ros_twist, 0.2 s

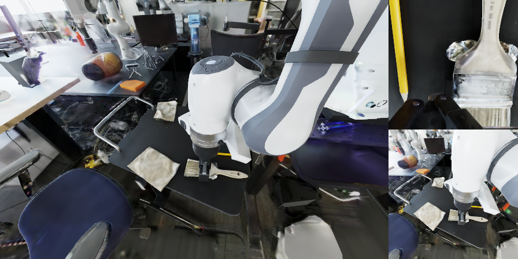R 436 231 12, 0 0 -100, -1 100 0, 58. Camera 430 471 437, 11 -71 -70, -99 -14 -2

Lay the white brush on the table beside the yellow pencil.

twist: {linear: {x: -0.002, y: 0.000, z: -0.002}, angular: {x: 0.00, y: 0.00, z: 0.00}}
gripper: {position: 0.018}
